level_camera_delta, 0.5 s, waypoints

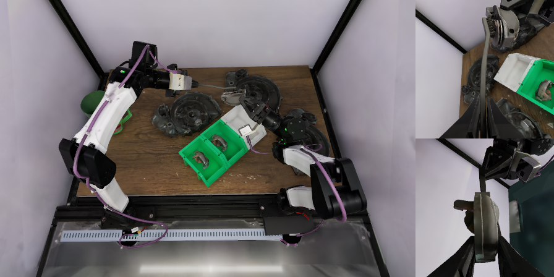R 103 599 453, -80 -31 51, -9 -79 -61, 22. L -58 581 506, 87 44 21, -9 56 -82, 6. Camera 916, -2 89 46, 100 2 0

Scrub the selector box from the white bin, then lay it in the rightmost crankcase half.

R498499499501499500478 L507501495497502500494
